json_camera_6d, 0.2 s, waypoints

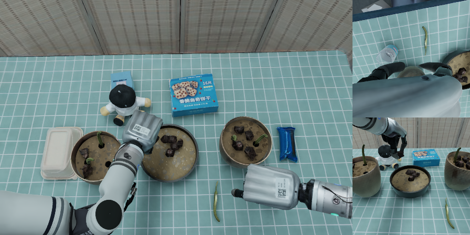R 187 184 627, 1 39 92, -99 -13 7, 26, tips 1 104 120, -9 130 143, -13 84 77, -31 89 70, -47 89 61. L -69 65 729, 16 39 91, 27 -90 34, 25, tips -2 94 124, 15 118 150, 17 85 87, 30 82 75, 47 84 65. Camera 861, -1 -39 -92
{"right": {"position": [0.187, 0.184, 0.627], "rotation": [-0.147, 0.912, -0.382, -0.989, -0.132, 0.065], "gripper": 0.026, "thumb": [0.001, 0.104, 0.120], "index": [-0.009, 0.130, 0.143], "middle": [-0.013, 0.084, 0.077], "ring": [-0.031, 0.089, 0.070], "little": [-0.047, 0.089, 0.061]}, "left": {"position": [-0.069, 0.065, 0.729], "rotation": [-0.948, -0.194, 0.252, 0.275, -0.899, 0.340], "gripper": 0.025, "thumb": [-0.002, 0.094, 0.124], "index": [0.015, 0.118, 0.150], "middle": [0.017, 0.085, 0.087], "ring": [0.030, 0.082, 0.075], "little": [0.047, 0.084, 0.065]}}

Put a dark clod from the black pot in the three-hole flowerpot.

{"right": {"position": [0.187, 0.184, 0.627], "rotation": [-0.147, 0.912, -0.382, -0.989, -0.132, 0.065], "gripper": 0.032, "thumb": [0.001, 0.104, 0.120], "index": [-0.009, 0.129, 0.143], "middle": [-0.013, 0.084, 0.077], "ring": [-0.031, 0.089, 0.070], "little": [-0.047, 0.089, 0.061]}, "left": {"position": [-0.110, 0.053, 0.697], "rotation": [-0.989, -0.057, 0.139, 0.100, -0.940, 0.325], "gripper": 0.000, "thumb": [-0.002, 0.094, 0.124], "index": [0.015, 0.118, 0.150], "middle": [0.017, 0.085, 0.087], "ring": [0.030, 0.082, 0.075], "little": [0.047, 0.084, 0.065]}}
